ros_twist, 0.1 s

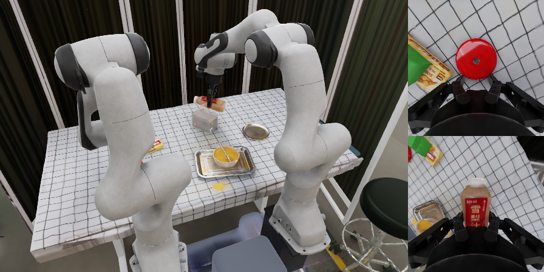R 637 -145 146, -8 14 -99, 85 -51 -14, 57. L 452 319 14, -1 -1 -100, -86 51 0, 63. Camera -533 262 889, 75 -24 -61, -30 -95 0

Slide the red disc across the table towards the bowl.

right_twist: {linear: {x: -0.069, y: 0.072, z: 0.005}, angular: {x: 0.12, y: -0.09, z: 0.12}}
right_gripper: {position: 0.017}
left_twist: {linear: {x: -0.048, y: -0.082, z: 0.000}, angular: {x: 0.00, y: 0.00, z: 0.00}}
left_gripper: {position: 0.063}
